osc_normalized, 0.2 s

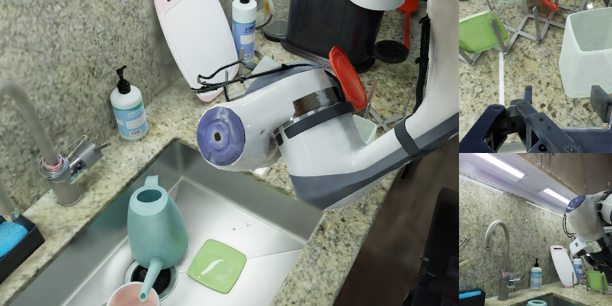R 495 -149 300, -8 -75 -65, -97 22 -13, 64. Camera 359 401 871, 30 -59 -74, -89 -45 0

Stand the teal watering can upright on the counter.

[0.106, 0.099, -0.046, 0.139, -0.074, -0.061, -0.46]
